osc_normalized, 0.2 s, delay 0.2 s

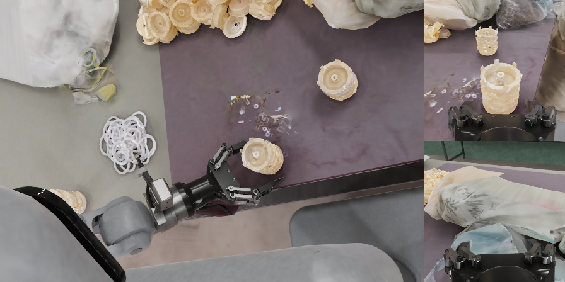R 293 -454 224, 75 29 -59, 35 -94 -2, 88. L 268 93 11, 33 -75 -57, -91 -41 1, 87. Camera 79 -221 848, 26 44 -86, -12 -87 -48

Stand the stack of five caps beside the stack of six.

[0.000, 0.000, 0.000, 0.000, 0.000, 0.000, -1.00, 0.000, 0.000, 0.000, 0.001, -0.001, 0.013, -0.21]
